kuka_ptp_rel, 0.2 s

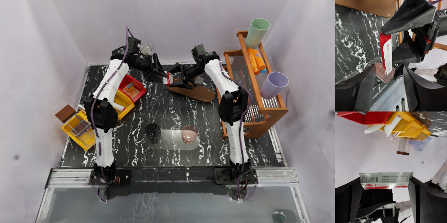R joints 19 134 132 -67 -49 104, 440 0 213, -2 78 -62, -97 -16 -17, 70. L joints -16 123 128 -60 41 -32, 429 44 250, 23 -76 -61, -8 -64 76, 41. Camera -176 2 947, 50 2 -86, 0 -100 -2

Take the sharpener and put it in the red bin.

R: GRIP(29.4)
L: PTP_REL {A1 -1.57, A2 1.10, A3 -0.81, A4 2.32, A5 -1.02, A6 -1.07}
L: GRIP(42.0)
